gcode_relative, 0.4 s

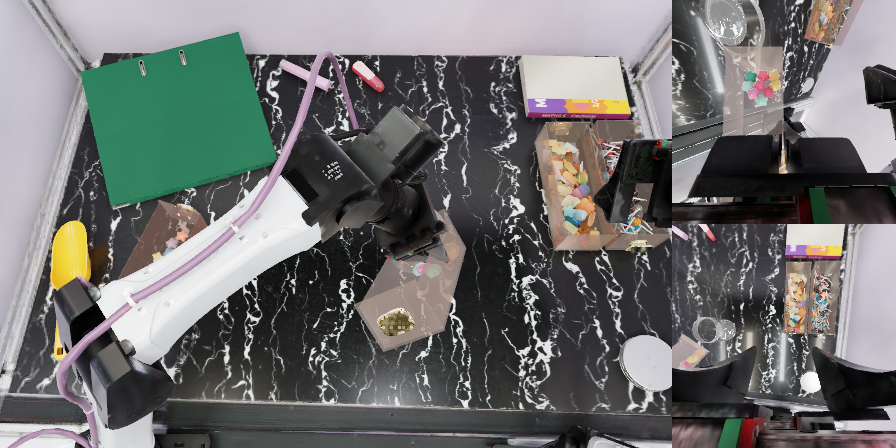R 334 -366 245, 71 9 -70, 6 -100 -7, 87. L 253 -108 237, 15 -55 -82, 20 -80 57, 2. Camera 7 1 850, 41 3 -91, 3 -100 -2

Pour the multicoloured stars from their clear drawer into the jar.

T2 G91 G1 X9.4 Y-17.9 Z-5.7 A-3.3 B1.4 C2.1 S0.0
